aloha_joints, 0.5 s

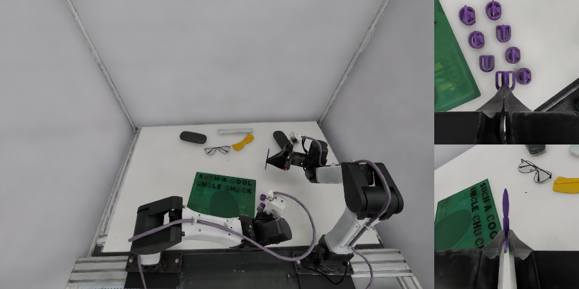R joints -1 102 43 44 -70 4, 375 -158 137, 37 92 -10, 87 -38 -31, 6. L joints -85 105 64 -8 -35 -40, 125 -120 79, 63 -45 -63, -54 -84 7, 1. Camera -115 52 825, 64 3 -76, 1 -100 -3
[-1.477, 1.840, 1.117, -0.140, -0.617, -0.703, 0.01, -0.026, 1.787, 0.750, 0.763, -1.217, 0.068, 0.07]

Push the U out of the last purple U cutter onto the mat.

[-1.491, 1.909, 1.065, -0.076, -0.659, -0.728, 0.00, -0.028, 1.786, 0.750, 0.750, -1.222, 0.068, 0.00]
